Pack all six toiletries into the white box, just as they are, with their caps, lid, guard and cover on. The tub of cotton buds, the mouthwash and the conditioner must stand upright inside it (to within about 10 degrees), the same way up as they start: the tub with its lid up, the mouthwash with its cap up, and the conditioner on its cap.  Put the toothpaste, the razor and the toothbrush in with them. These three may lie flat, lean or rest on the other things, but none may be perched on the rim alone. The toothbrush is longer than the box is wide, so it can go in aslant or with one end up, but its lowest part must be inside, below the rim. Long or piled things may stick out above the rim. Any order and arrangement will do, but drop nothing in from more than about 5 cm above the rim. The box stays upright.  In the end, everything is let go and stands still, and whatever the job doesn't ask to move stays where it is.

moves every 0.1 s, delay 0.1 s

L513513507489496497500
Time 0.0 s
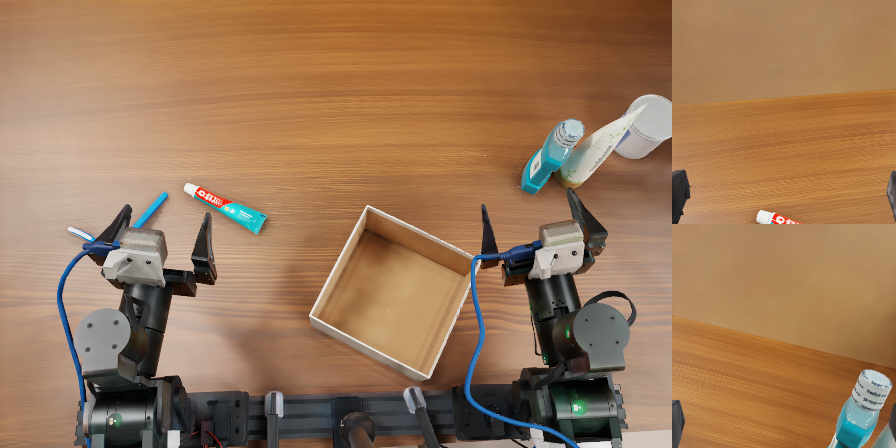C571 R558670318486501599597481514102 L444672315510509599600500490102

L525527514477492495500
L514527520473477492500
L489511526479460491500
L477500530485450489494
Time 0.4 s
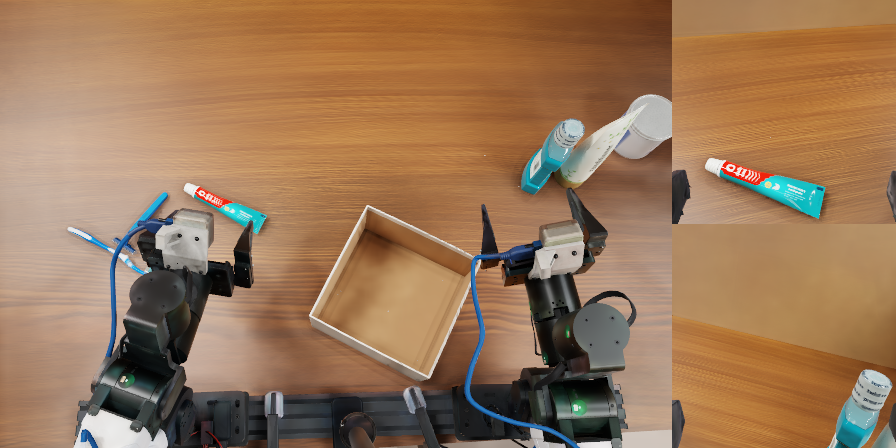C571 R558670318486501599597481514102 L455688319507543590600495494102

L477499531488448486494
L481503530489450484488
L486506530490451482491
L494509530490455481488
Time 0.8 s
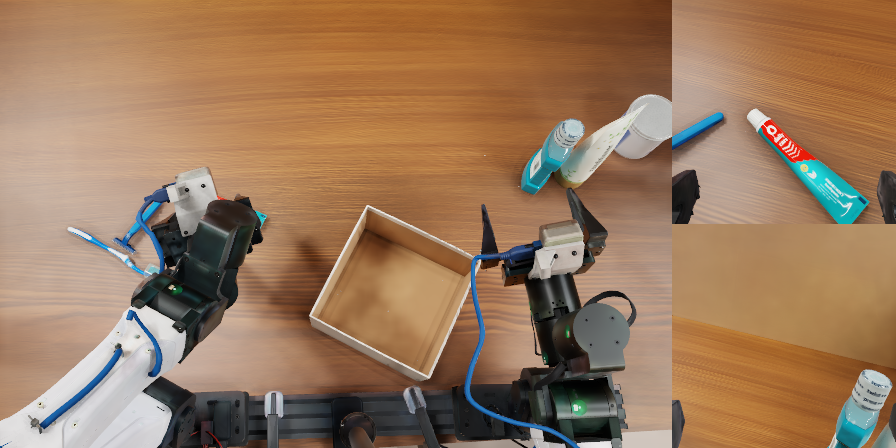C571 R558670318486501599597481514102 L450696325471567568591497542088

L500512532491457480492
L503517530490459481488
L507522528488461480492
L511520517488466481475
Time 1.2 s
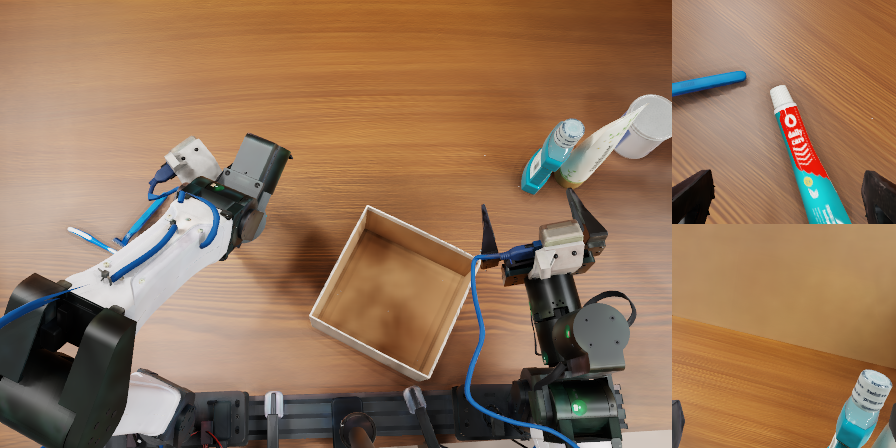C571 R558670318486501599597481514102 L450704332458584535566502575073

L514518507489472483478
L512509504496481487489
L509503506501488491500
L504498507502493495500
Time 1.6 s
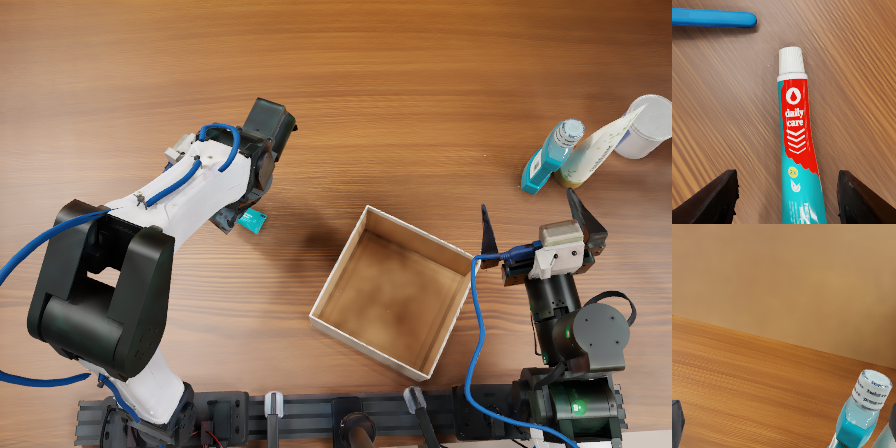C571 R558670318486501599597481514102 L453709332463591517549503587052

L502497507502495498500
L500497508502497499500
L500498507502497499500
L499498506
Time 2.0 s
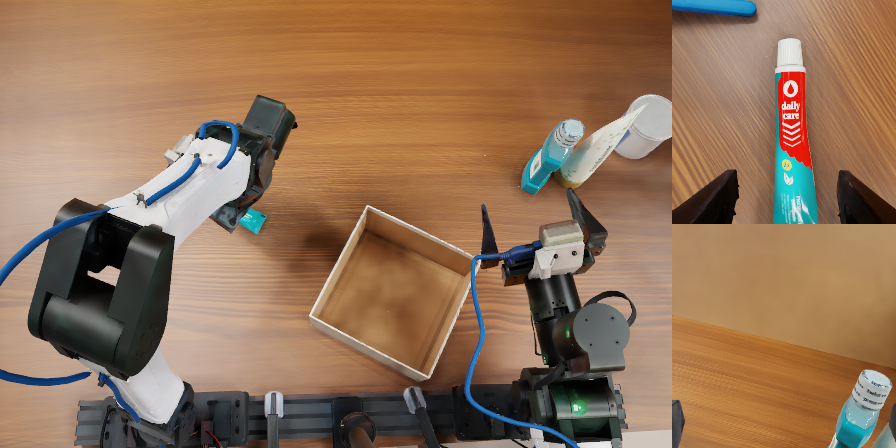C571 R558670318486501599597481514102 L453708332465592517546501589052

L500499504
L500499502
hold
hold
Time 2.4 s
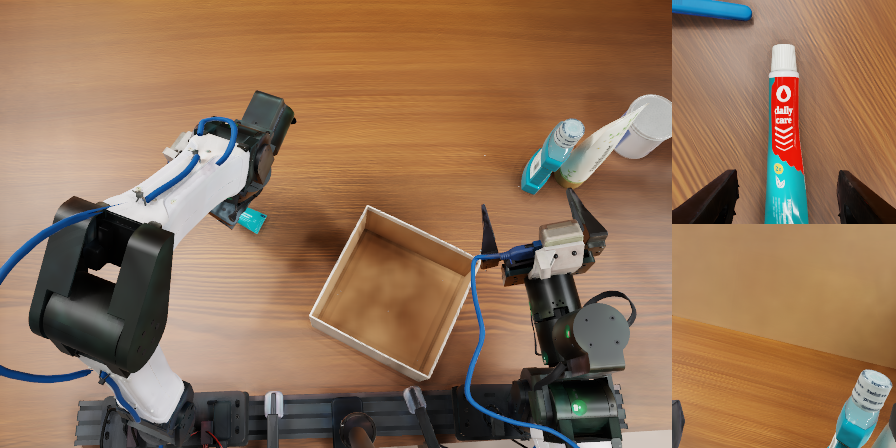C571 R558670318486501599597481514102 L453708333465592518545500589052

hold
L490514496497498501500
L480528492495496502500
L478535492495497502500
L482537491495500502500
L490529495497503501500
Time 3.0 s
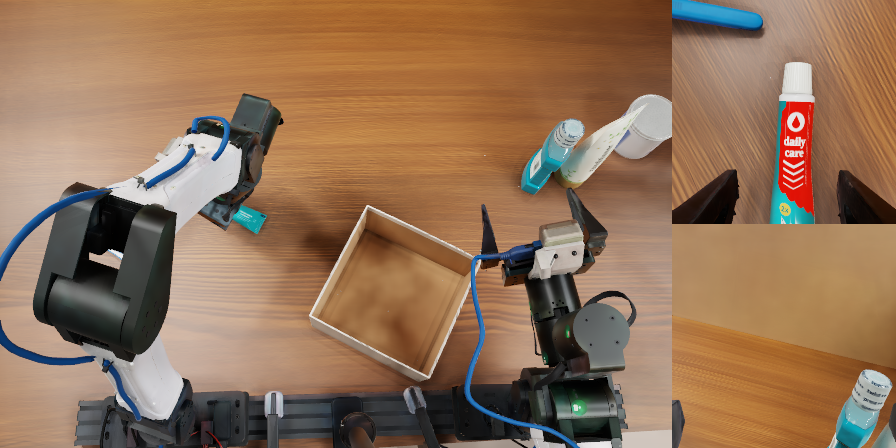C571 R558670318486501599597481514102 L448716334463592514540502592052

L494523497498504501500
L497514498499504500500
L499508498500504500500
L499506496499504500500
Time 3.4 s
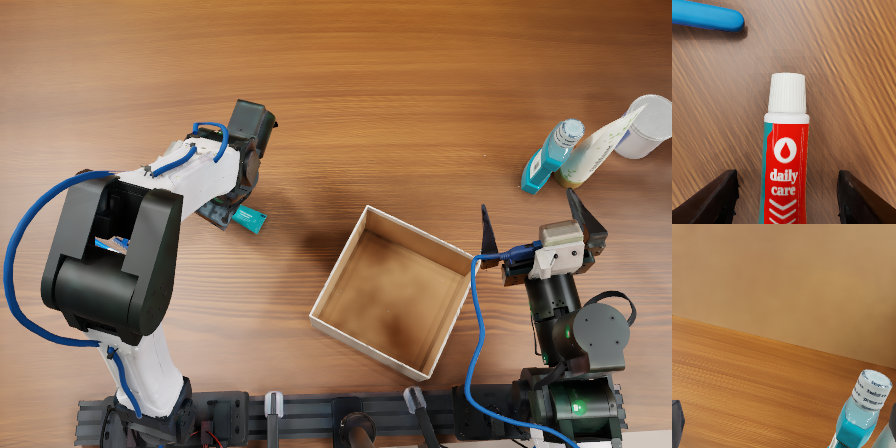C571 R558670318486501599597481514102 L448720337464592517542499591052

L499506493498503501500
L498506491497503501500
L498506491498502501500
L498506491498502501500
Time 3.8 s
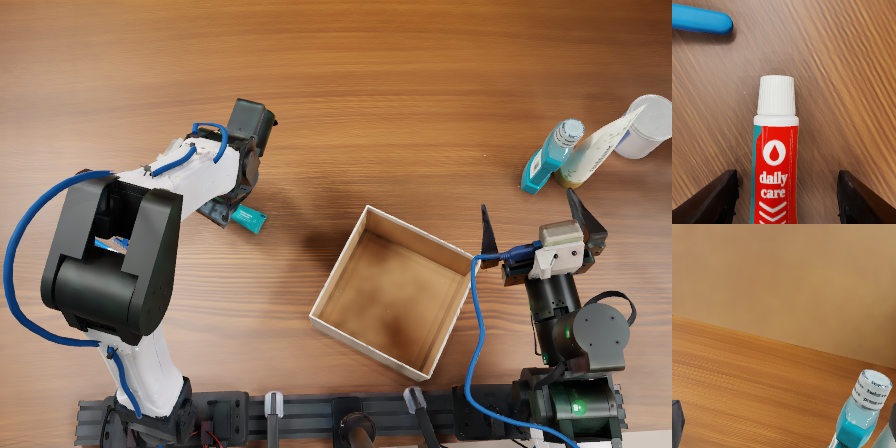C571 R558670318486501599597481514102 L448720337465592518542499591052

L498506491498502501500
L499504493
L499504494
L499504494
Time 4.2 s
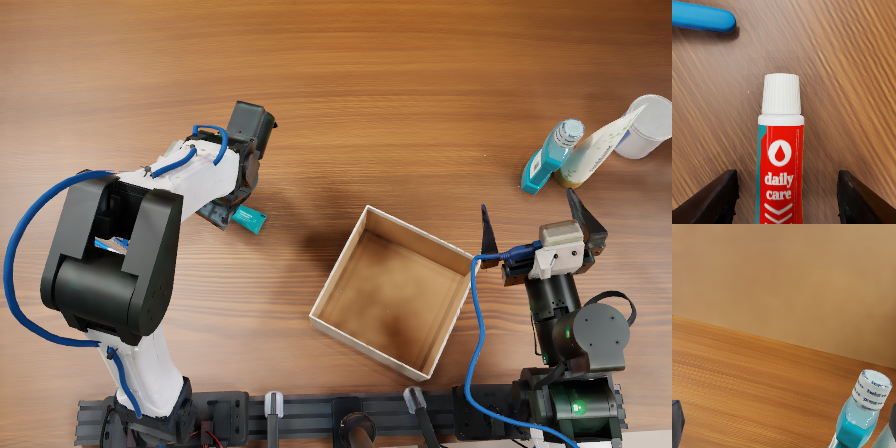C571 R558670318486501599597481514102 L448720337465592518543499590052

R513478503496504499500 L499504494498501501460
R526455506492509499500 L499504494498501501460
R547447512484505499500 L507486494500504500470
R558453517478498499500 L516468496502506499480
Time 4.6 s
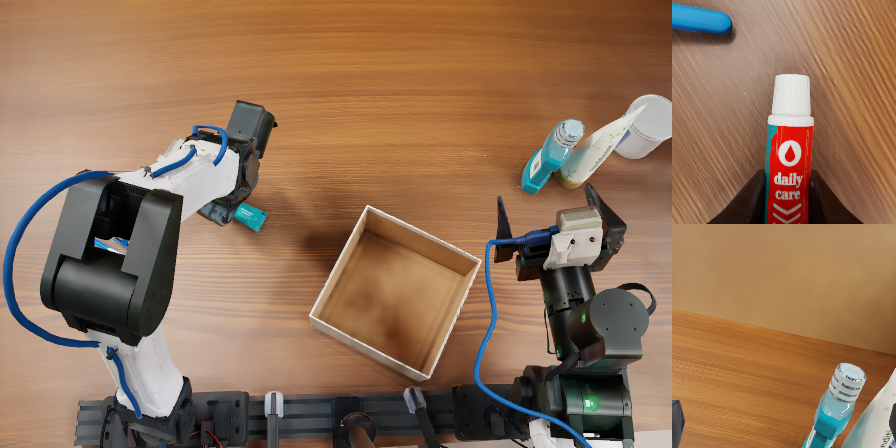C571 R568661320498513599598482504102 L448720337464592518543499590021

R559485519475487499500 L531449491503518502480
R548503521480475499500 L547435492506529503480
R548509521485471496500 L555428490507537505490
R553505524489472492500 L554427489507539508490
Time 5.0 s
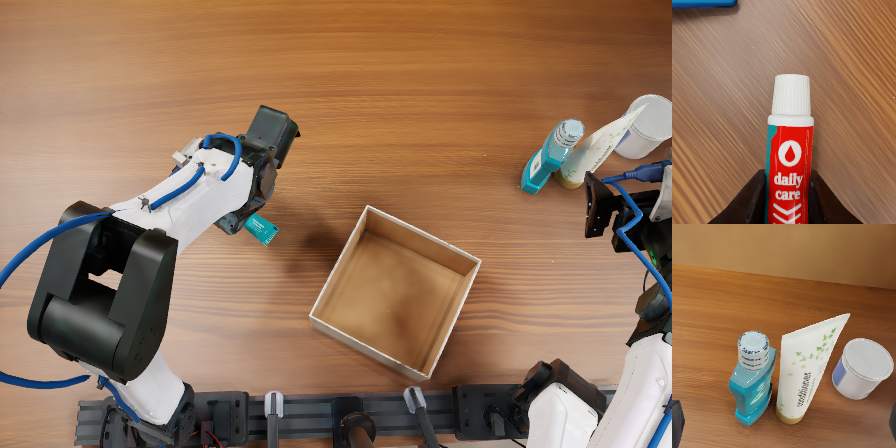C571 R593665325491550586599495512102 L459707329467592523564504576021

R557503530492474487500 L552430488506540509490
R559506535491476484500 L551433486506540510490
R555519543487478484500 L550445482504540510490
R554531548483481484500 L550454480503540511490
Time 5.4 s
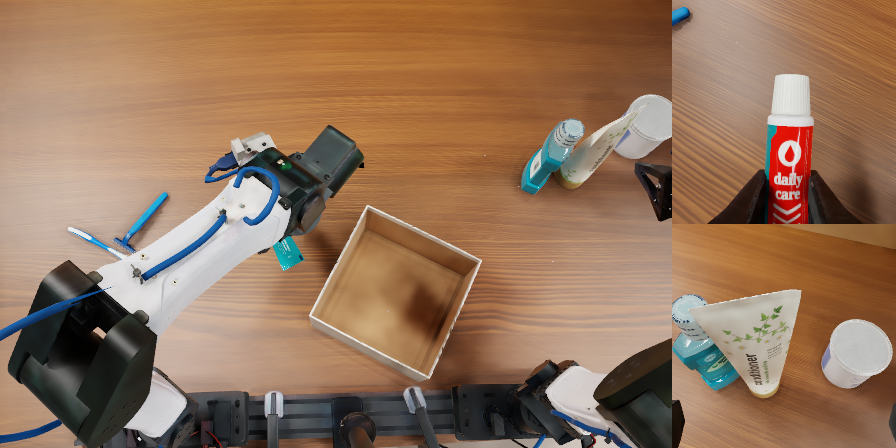C571 R613670336476565572594497535102 L476690320471589535590513541021

R543544553478484485500 L550469478501540512490
R533552557476487486500 L550478477501540512490
R521550551477490487500 L550492476500540512490
R513547542479494489500 L550502476500540513490
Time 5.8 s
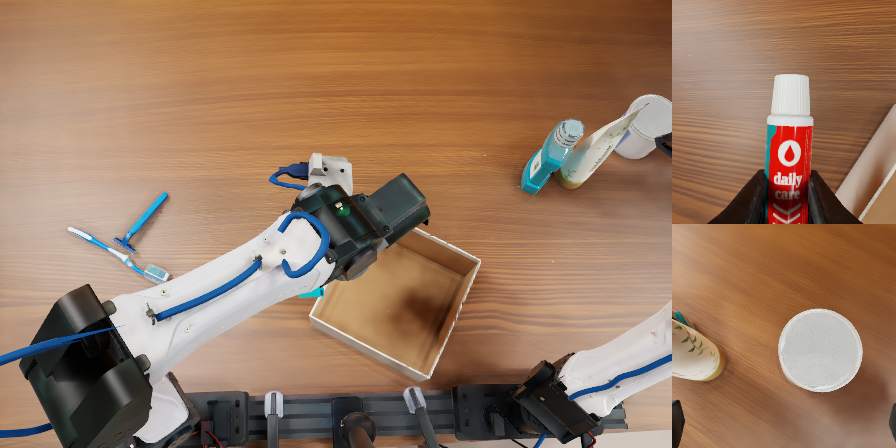C571 R623686355473583549586498550102 L493686310478588543597525498021

R510532522484498492500 L545509479500536512490
R510520507488502494500 L544511484501533509490
R509510500493503496500 L532503494503524505490
R507505501496503498500 L521497500504516502490
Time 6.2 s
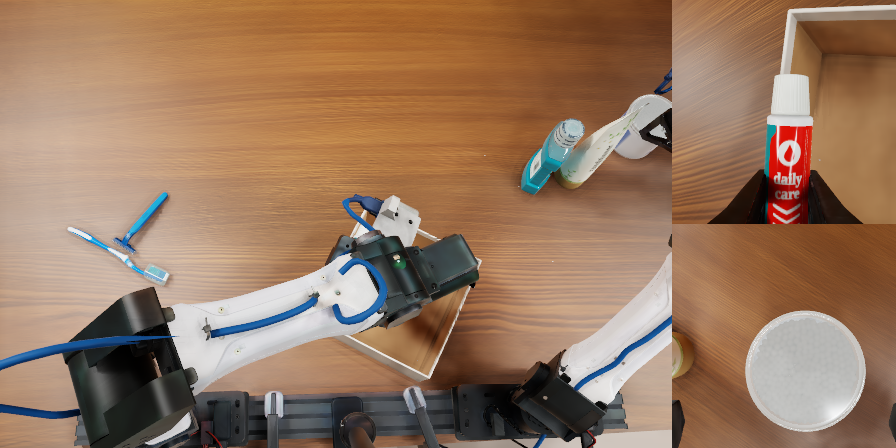C571 R625693359478591536585500553102 L506692302485587546587534464021

R504505501497502500500 L511492504504509501490
R502506501 L507492504504505500490
R502507502 L506492503504503500490
R501507502 L506492503504502499490
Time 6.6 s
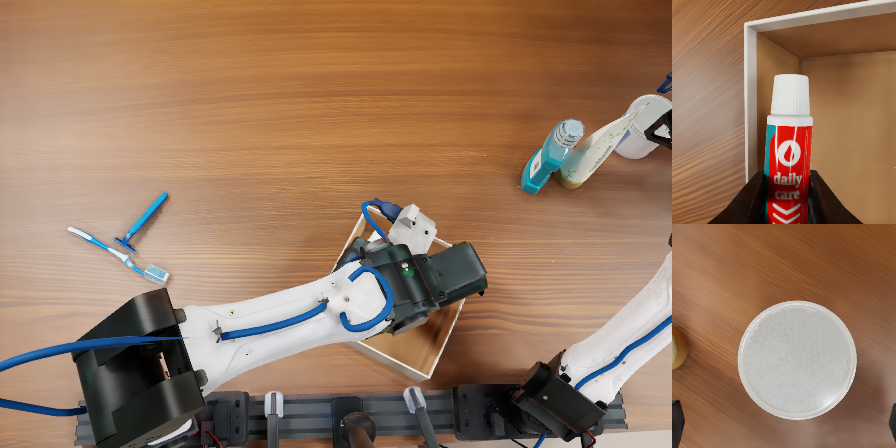C571 R626693359479591535585499552102 L507692303487587547584535458021

R501506501 L506492503504502499490
R500503501 L506492503504501499490
L506493503503501498490
L505494503502500498490
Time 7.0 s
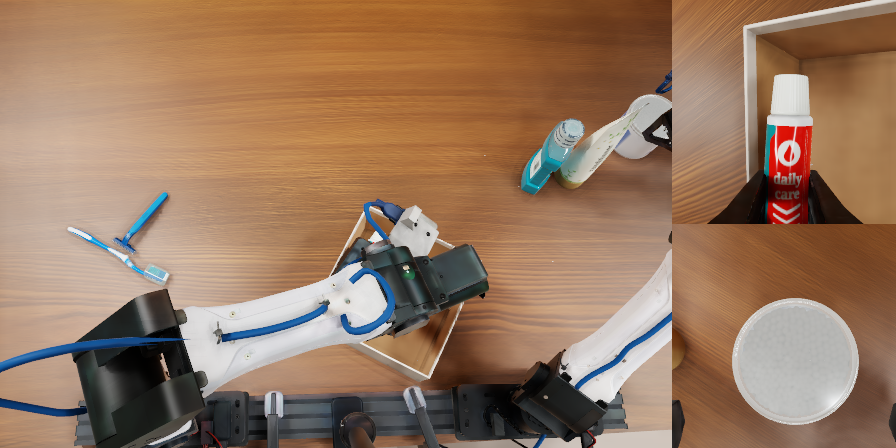C571 R626695360479592534586501551102 L507691303487586549583537458021

L505494503
L503495502
L502497501
hold
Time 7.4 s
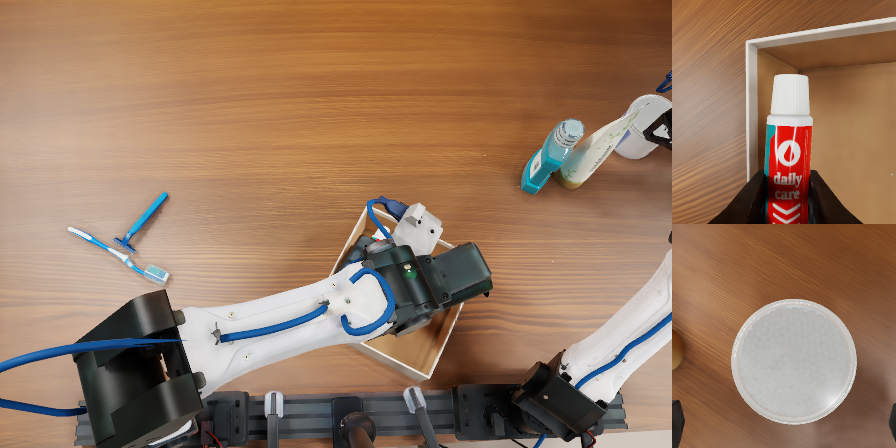C571 R626695360479592534586501551102 L508690303488586550584536458021

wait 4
R496516503499499501500 L495519498499500503490
R491532507497499502500 L492538496498500506490
R488541509497499503500 L488555495497500507490
R483544506495499504500 L483564492496500509490
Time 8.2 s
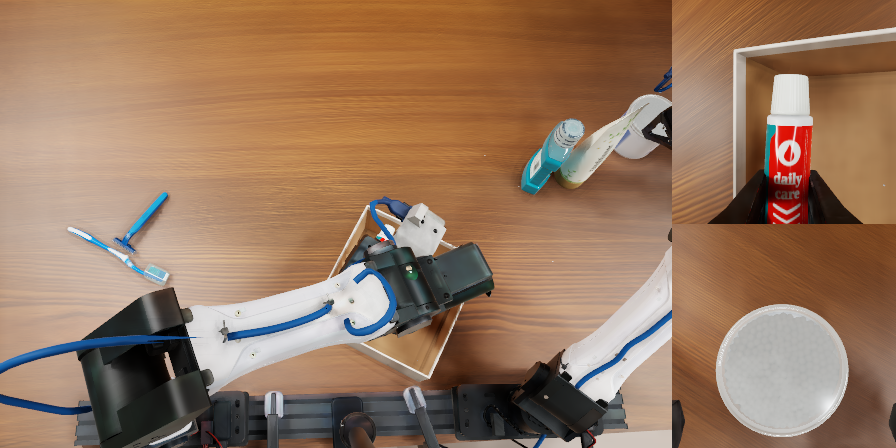C571 R626700363479591535586500552102 L510697304489586550584535458021

R486535504497500502500 L484559493497500507490
R492524505 L487553495498500505490
R496513503500501500500 L489543495498500503490
R499508503500501499500 L489536496499500503490
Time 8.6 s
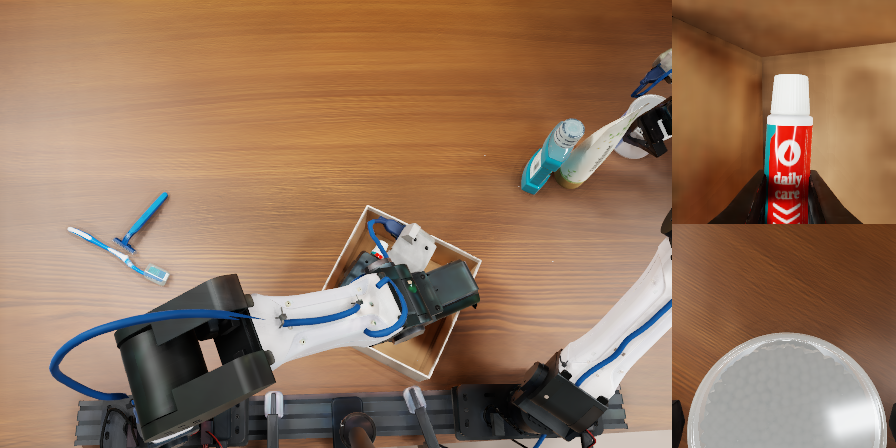C571 R624707366478591534586501552102 L510713304488586550583536458021

R498507500 L493523497499500501490
R496507498 L496514499500500500490
R495507498 L494509498
R495507497 L491509497
